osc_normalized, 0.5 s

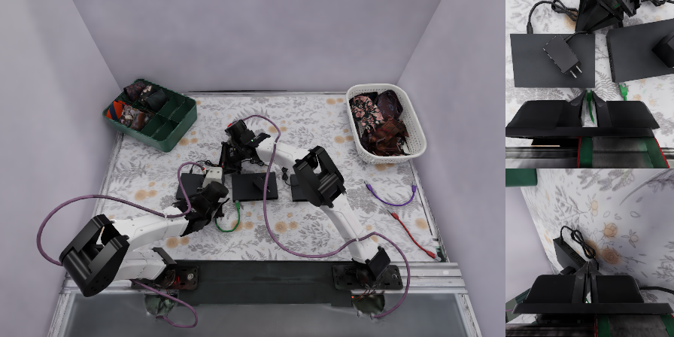R 367 167 16, 11 69 -71, 13 -72 -68, 0. L 233 163 27, 70 -7 -71, -9 -100 1, 12. Camera -188 19 950, 52 2 -85, 0 -100 -2

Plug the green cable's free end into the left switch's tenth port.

[-0.003, 0.000, 0.003, 0.000, 0.000, 0.000, 1.00, 0.000, 0.000, 0.000, 0.000, 0.000, 0.000, 1.00]
